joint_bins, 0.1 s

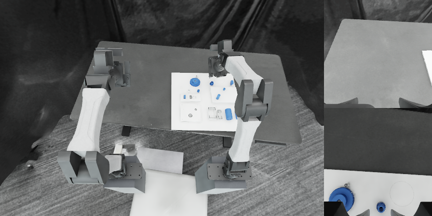R joints 3 121 98 -37 0 0, 491 -224 71, 52 2 -86, 5 -100 0, 37. L joints 0 73 72 -41 0 1, 342 248 229, 75 -1 -66, -2 -100 -1, 74. Camera -131 50 871, 47 1 -88, 1 -100 -1

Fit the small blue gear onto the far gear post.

128 129 130 126 128 128 127 128 128 128 128 128 128 255
